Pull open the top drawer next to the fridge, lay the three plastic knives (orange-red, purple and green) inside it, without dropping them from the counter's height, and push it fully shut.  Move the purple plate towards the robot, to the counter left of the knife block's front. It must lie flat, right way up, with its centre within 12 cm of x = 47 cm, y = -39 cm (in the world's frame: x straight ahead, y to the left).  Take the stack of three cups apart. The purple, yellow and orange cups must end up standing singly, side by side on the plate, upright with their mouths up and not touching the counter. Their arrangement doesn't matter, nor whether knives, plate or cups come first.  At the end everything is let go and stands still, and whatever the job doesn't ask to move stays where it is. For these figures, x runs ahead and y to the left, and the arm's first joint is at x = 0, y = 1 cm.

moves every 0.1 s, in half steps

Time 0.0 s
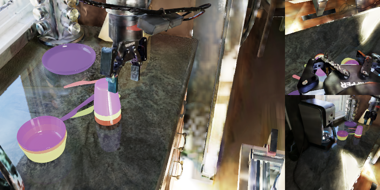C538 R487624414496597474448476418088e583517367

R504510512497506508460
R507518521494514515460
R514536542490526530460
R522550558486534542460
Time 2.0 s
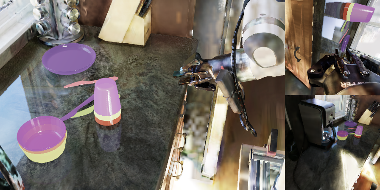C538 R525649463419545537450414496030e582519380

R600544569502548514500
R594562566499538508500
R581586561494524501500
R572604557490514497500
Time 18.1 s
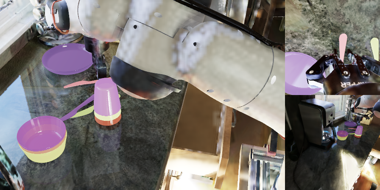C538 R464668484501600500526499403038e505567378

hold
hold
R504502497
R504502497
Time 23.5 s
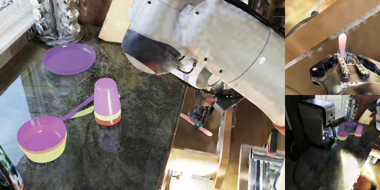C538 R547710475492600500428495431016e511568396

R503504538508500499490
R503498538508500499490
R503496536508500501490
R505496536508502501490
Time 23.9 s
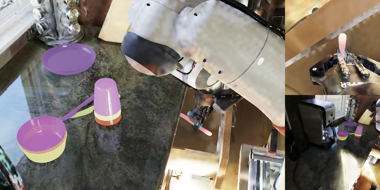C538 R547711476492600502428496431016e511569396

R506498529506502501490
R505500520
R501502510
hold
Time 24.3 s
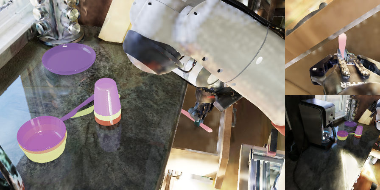C538 R547710480492600504428497431016e512569398

R498502498
R497500496
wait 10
R504498497
R504498497
hold
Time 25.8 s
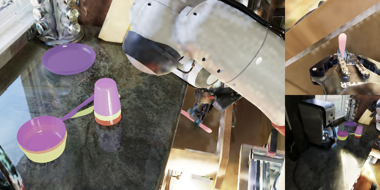C538 R547711480492600504428497431016e512570398

hold
hold
hold
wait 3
R498500500500500500517
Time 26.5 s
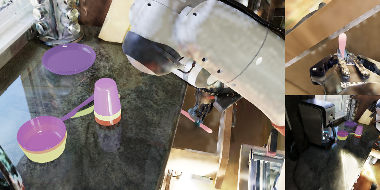C538 R547710479492600504428497431016e512570398

R498500500500500500517
R498500500500500500517
R498500500500500500509
hold
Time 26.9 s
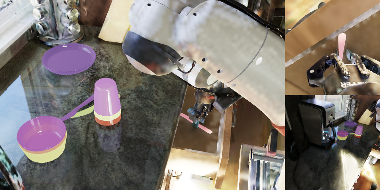C538 R547710479492600504428497431033e511570397

hold
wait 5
R506476499497500496500
R514454496497498492500
R518412487496490488500
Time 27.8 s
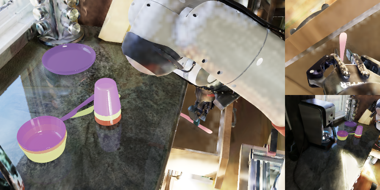C538 R549707480495600504428500431034e511568396

R517376473496482488500
R498356456506466497500
R482348440511452507500
R467352426516440514500
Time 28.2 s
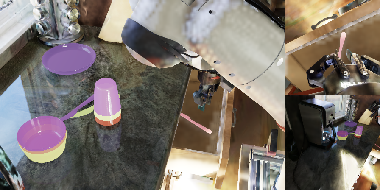C538 R550688479500600509440507420034e514556385

R462358418519432518500
R447372423517428518500
R432384431514424516500
R404406447510422513500
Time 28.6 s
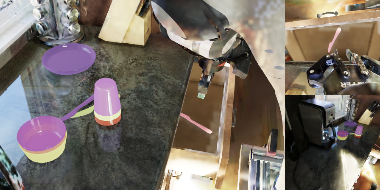C538 R544668471492598517469514406034e526537369

R382424462509422507500
R360446483506422499500
R349460503507424493500
R343466520507426489500
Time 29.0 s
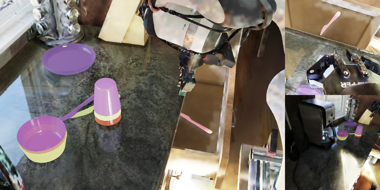C538 R525662465486598514504515401034e535529362

R337466531508426487500
R335466535506428487500
R338468537504428485500
R342470538504428483500
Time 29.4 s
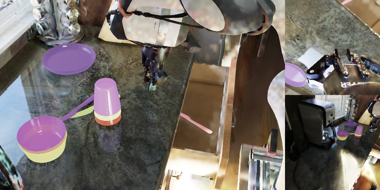C538 R500658467487598513538517409034e532532363

R346472538503428481500
R346480527499430480500
R347490517495432477500
R360504497484442470500
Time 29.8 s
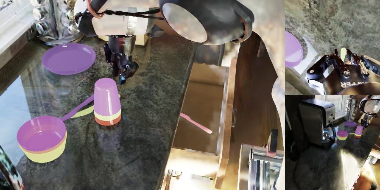C538 R477655468490599508566513426034e526537365

R376518483477450465500
R412524480477464467500
R441530484480476471500
R473526496487486478500
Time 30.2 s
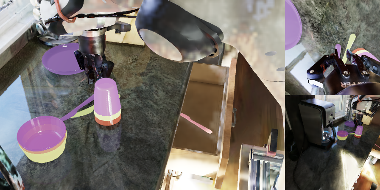C538 R463657463501600497579498439034e518544369

R490518503494492483500
R499510508496496488500
R503506504497498490500
R502506502497498492500
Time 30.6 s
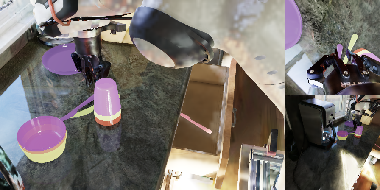C538 R462658463504600496580495440034e516547370

R504506499497498492500
R502506500497500492500
R500506500
R498504502
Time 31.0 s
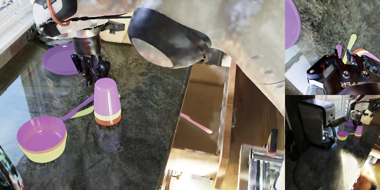C538 R462658463507600495580491440034e515548371

hold
hold
hold
hold
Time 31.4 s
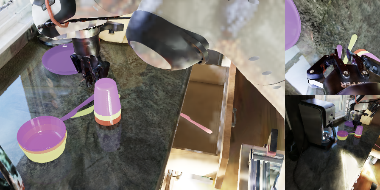C538 R462659464508600495580490440034e514549372

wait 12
R502512498500498502500
R502524498
R502528498
R500534498
R498536502502496502500
R497534506
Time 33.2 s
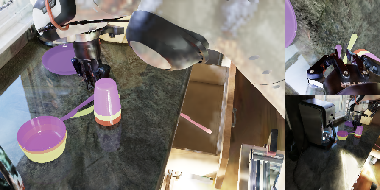C538 R462661462509599493580489440034e514549372

R495536509503496504500
R497536510505496503500
R498532512505496503500
R498532512505496503500
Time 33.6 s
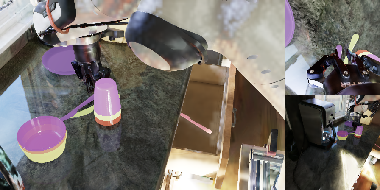C538 R462663462509599494580489441034e514550373

R495532511503496504500
R495528511503496504500
R496526513503496504500
R496522513505496503500
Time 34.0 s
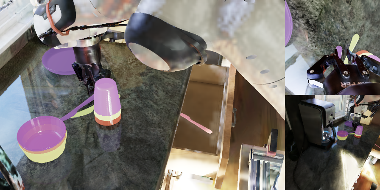C538 R463665462509599493580488441034e514551373

R494520513505496505500
R494520513505496505500
R493520511503496504500
R497518508
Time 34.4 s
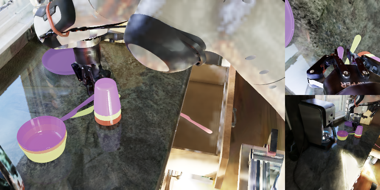C538 R462666463508600494580490441034e513551373

R499514506
R497506505
hold
hold
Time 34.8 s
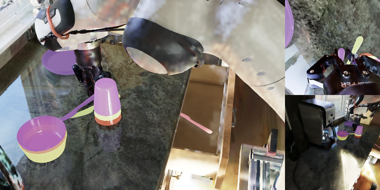C538 R462667463508600495581491442034e513552373

hold
hold
R498498500500500500467
R498498500500500500467
R498498500500500500470
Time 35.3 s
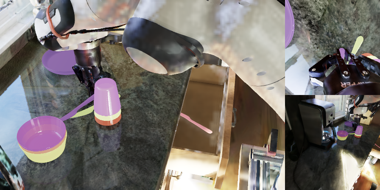C538 R462667464508600495581491442021e513552373

R500500500500500500480
R500500500500500500480
R500500500500500500480
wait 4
R500476500
R500454500
R518426526500514500490
R541402547500528498490
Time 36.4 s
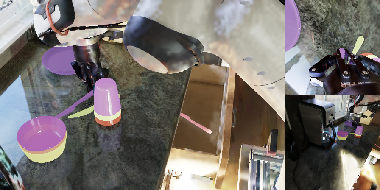C538 R461663466506600496580493440021e513551374

R572406565497546496490
R591420574497560496490
R602444554497568496490
R605462530499572494490
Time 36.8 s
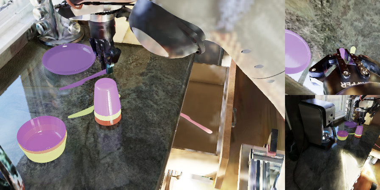C538 R473653479504600496560494421021e517548378

R600474496501574494490
R599482470501574494490
R599484454503574494490
R598486450505576495490
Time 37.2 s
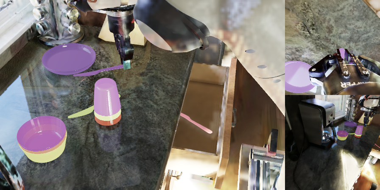C538 R486651480506600496528494404021e519545376

R600486450506576497490
R602488449506576497490
R602490449506576499490
R600490452506576499490
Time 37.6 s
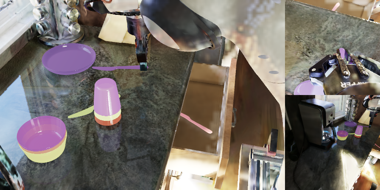C538 R501650476508600497491498400021e522541369

R594494453506576501490
R590496453506576501490
R585502456506576503490
R583506456505576505490
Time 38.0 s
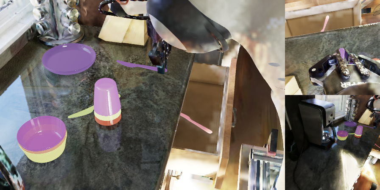C538 R515650472509600498456502410021e524538364

R579510461505576505490
R580512463505578505490
R578514467507578505490
R576514469506578503490
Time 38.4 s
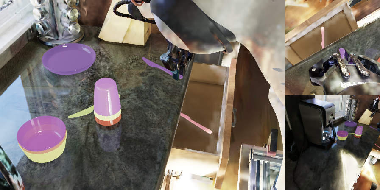C538 R526652467505600496426501432021e525537361

R576514469508576503490
R577514471508576501490
R577514471508576501490
R579514471508576501490
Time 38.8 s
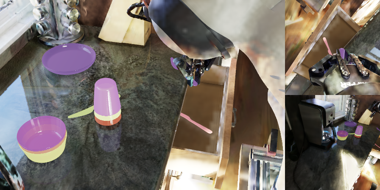C538 R538655463502600496407501464021e524538359

R579518473508576501490
R581520473508576501490
R566558481506558501490
R553594491506538501490
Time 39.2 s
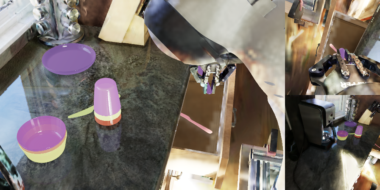C538 R548661460501600499400501495021e523539359

R533626502504512501490
R513642506502492502490
R494630515503466506490
R480612527503450508490
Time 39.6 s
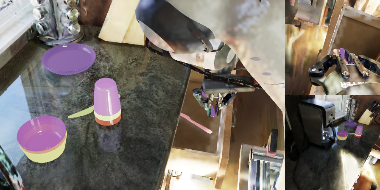C538 R552683459503600499401503490021e520544373

R473586536505438509490
R471568538505434509490
R477558538507430507490
R481558535509428505490
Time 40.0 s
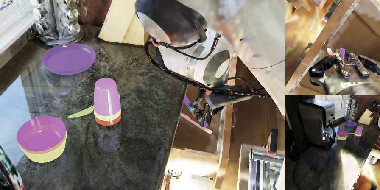C538 R548695462498600500409499458021e519548385

R484558532508430503490
R488560532508430501490
R494556529506442499490
R496554527506454499490
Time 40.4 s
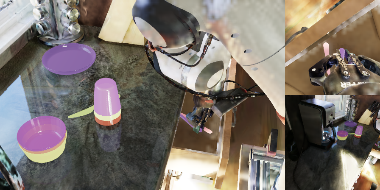C538 R545704465495600502428498431021e518554392

R501548522506470497490
R502542518506484497490
R506528513504492497490
R508514513504496497490
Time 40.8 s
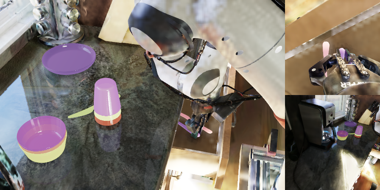C538 R544710466495600502434498425021e516559395

R510502513
R508496511
R507494509
R507494509
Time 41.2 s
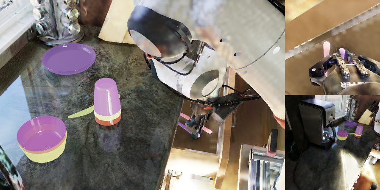C538 R544711466496600502435499424021e515560395

R507494507
R505496503
R502496502
hold
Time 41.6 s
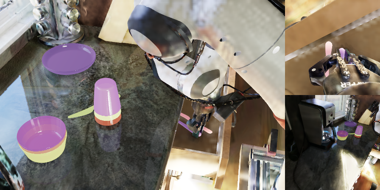C538 R545711467496600503435500424021e515560396

hold
hold
hold
hold
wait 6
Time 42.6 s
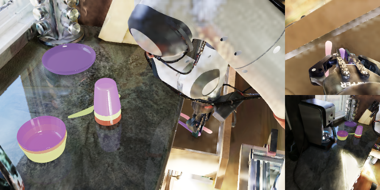C538 R545710467496600504435500424021e516560396

hold
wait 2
R502500498500500500515
R502500498500500500515
R502500498500500500515
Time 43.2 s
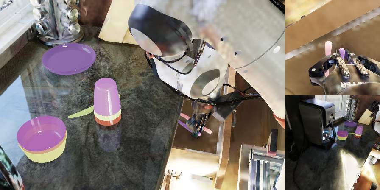C538 R545710467496600504435500424027e516560396

R502500498500500500514
hold
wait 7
R506476499498504498500
R510452497495508495500
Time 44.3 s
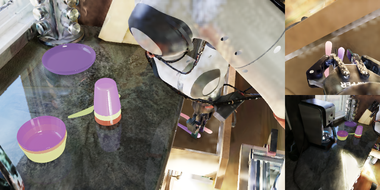C538 R545710467496600504435500424036e516558395

R516408496498502488500
R517372494500496484500
R507366491508476483500
R498374488514458482500
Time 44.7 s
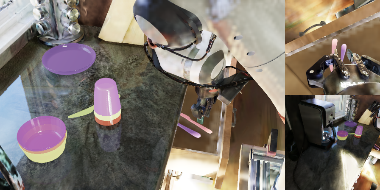C538 R549694470504600507440508420036e519549387

R492392485518446483500
R492402487520438481500
R495406493520434481500
R494404499520432481500
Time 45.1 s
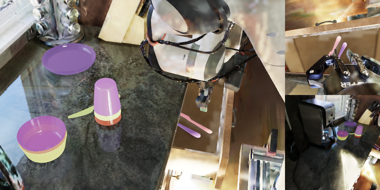C538 R549679469511597520468523408036e526538376

R478402501518430481500
R460400502514428482500
R417406499504432483500
R383412498494438483500
